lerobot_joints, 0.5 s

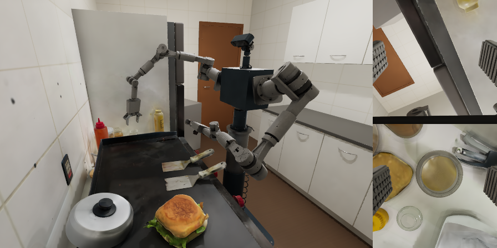R joints 7 66 -54 -51 135 49 86, 605 -453 183, 13 -23 -97, -88 -48 -1, 78. L joints 42 85 -16 -101 -148 -8 -55, 232 -147 247, 2 -100 -7, 90 -1 43, 79. Camera 660 927 657, -32 -88 -34, -94 34 0
{"right_j1.pos": 7.5, "right_j2.pos": 65.9, "right_j3.pos": -54.0, "right_j4.pos": -51.1, "right_j5.pos": 135.4, "right_j6.pos": 49.1, "right_j7.pos": 85.7, "right_grip.pos": 97, "left_j1.pos": 41.6, "left_j2.pos": 85.5, "left_j3.pos": -16.2, "left_j4.pos": -100.6, "left_j5.pos": -147.6, "left_j6.pos": -8.3, "left_j7.pos": -54.6, "left_grip.pos": 98}

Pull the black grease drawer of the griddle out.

{"right_j1.pos": 7.5, "right_j2.pos": 65.9, "right_j3.pos": -54.0, "right_j4.pos": -51.1, "right_j5.pos": 135.4, "right_j6.pos": 49.1, "right_j7.pos": 85.7, "right_grip.pos": 100, "left_j1.pos": 61.6, "left_j2.pos": 92.1, "left_j3.pos": -26.3, "left_j4.pos": -100.3, "left_j5.pos": -146.6, "left_j6.pos": -7.1, "left_j7.pos": -77.4, "left_grip.pos": 100}
